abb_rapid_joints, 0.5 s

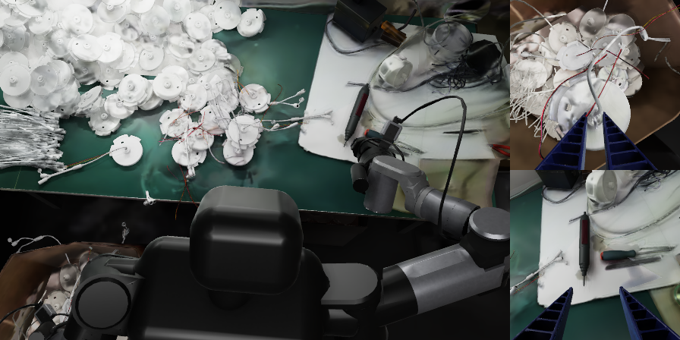R joints -61 -85 81 -118 -22 48 20, 467 -348 173, 71 -12 -69, -33 -93 -17, 59. L joints 61 23 11 -100 52 24 78, -81 463 -51, 25 21 -94, 78 -62 7, 21. Camera -39 -38 1320, 33 1 -94, 7 -100 1
T_ROB_R: MoveAbsJ [-61.2,-85.2,80.7,-117.7,-21.8,48.3,20.0], vmax, fine, tool0;
T_ROB_R: g_MoveTo 59.5;
T_ROB_L: MoveAbsJ [61.1,23.3,10.6,-99.7,51.5,24.3,77.8], vmax, fine, tool0;
T_ROB_L: g_MoveTo 20.6;

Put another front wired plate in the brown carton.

T_ROB_R: g_MoveTo 59.7;
T_ROB_L: MoveAbsJ [37.7,13.2,10.3,-64.4,43.2,14.2,77.1], vmax, fine, tool0;
T_ROB_L: g_MoveTo 0.0;
